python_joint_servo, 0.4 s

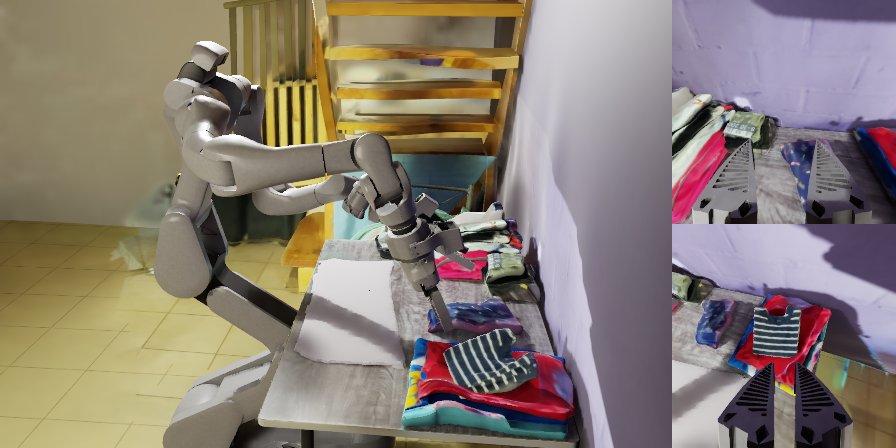R joints -2 -75 -61 -86 63 -73 28, 443 -433 208, 36 20 -91, 31 -95 -8, 36. L joints 63 -2 28 -107 -27 45 48, 519 46 151, 87 7 -49, 9 -100 2, 106. Base. Camera 379 -1748 892, -11 93 -34, 99 12 0
right.servo_j([-0.028, -1.316, -1.065, -1.508, 1.095, -1.269, 0.494])
right.gripper.move(0.036)
left.servo_j([1.095, -0.028, 0.489, -1.865, -0.467, 0.792, 0.842])
left.gripper.move(0.106)
base.move(0.000, 0.000, 0.000)

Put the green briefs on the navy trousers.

right.servo_j([0.038, -1.328, -1.157, -1.508, 1.138, -1.245, 0.472])
right.gripper.move(0.038)
left.servo_j([1.133, -0.005, 0.423, -1.850, -0.382, 0.740, 0.753])
left.gripper.move(0.115)
